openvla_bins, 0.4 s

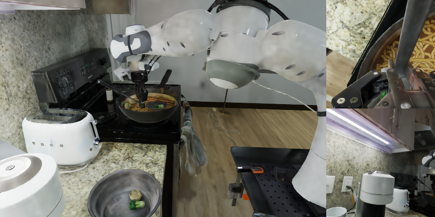R -100 -17 945, 4 92 38, -40 -34 85, 19. Camera 491, 0 -91 -41

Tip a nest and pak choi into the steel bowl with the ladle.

129 121 126 104 118 116 0
